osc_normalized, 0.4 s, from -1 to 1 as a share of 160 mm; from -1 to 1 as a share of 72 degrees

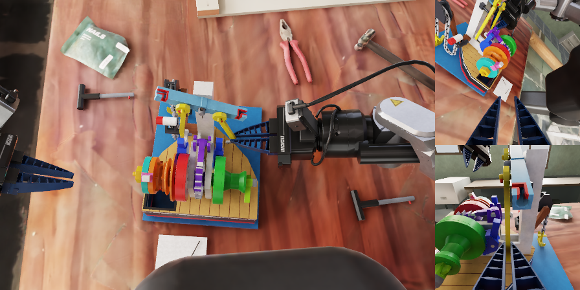R 394 -65 143, 11 97 -21, 99 -12 0, 7. L 303 221 245, -10 -86 -51, -77 -26 59, 20. Camera 134 -7 775, 37 -3 -93, -7 -100 0

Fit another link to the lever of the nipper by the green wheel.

[0.002, 0.027, -0.014, 0.037, -0.003, 0.001, 1.00, 0.000, 0.000, 0.000, 0.000, 0.000, 0.000, 0.60]
